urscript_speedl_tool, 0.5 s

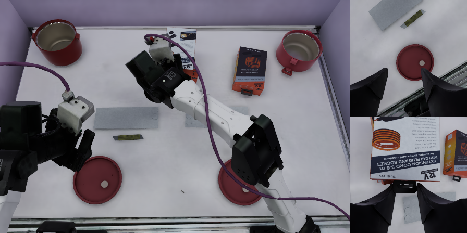R 18 728 474, 26 54 80, 93 -36 -6, 37. L -227 655 218, 34 78 53, 84 0 -54, 62. Camera 854, 2 91 42, 100 -2 0

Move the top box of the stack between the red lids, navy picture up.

speedl(in_tool([-0.054, 0.014, -0.132, 0.69, 0.28, -0.51]), a=5) # right
rq_move(159) # right
speedl(in_tool([0.000, 0.000, 0.000, 0.00, 0.00, 0.00]), a=5) # left
rq_move(61) # left
